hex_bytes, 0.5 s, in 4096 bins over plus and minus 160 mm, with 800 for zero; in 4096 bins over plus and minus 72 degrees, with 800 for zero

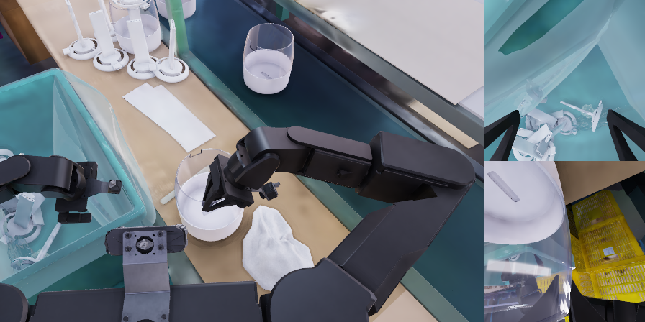R -50 611 344, -60 76 -23, 21 -13 -97, 8. L -348 747 434, 2 97 26, 4 26 -97, 94. Camera 778, 2 80 60, 100 -3 0

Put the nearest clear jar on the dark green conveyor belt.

78B7A190A9507C5995FFF3FE70E9E15308E76EC563
